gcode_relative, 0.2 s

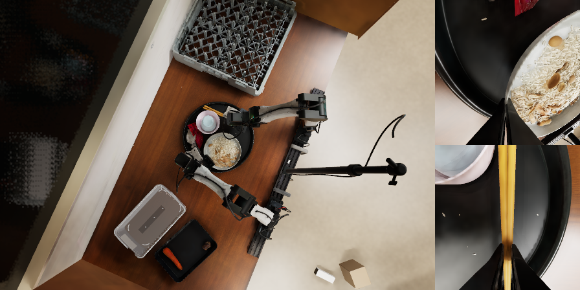R 328 -124 45, 29 0 -96, -4 -100 -1, 10. L 376 123 54, -19 -29 -94, -41 -85 34, 3. Camera 317 151 1511, 4 -9 -100, -92 -39 0

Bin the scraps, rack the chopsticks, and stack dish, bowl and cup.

T1 G91 G1 X2.9 Y-13.4 Z31.0 A0.5 B-1.0 C-1.0 S4.8
T2 G91 G1 X-15.8 Y15.5 Z29.0 A0.2 B-0.2 C1.0 S0.0
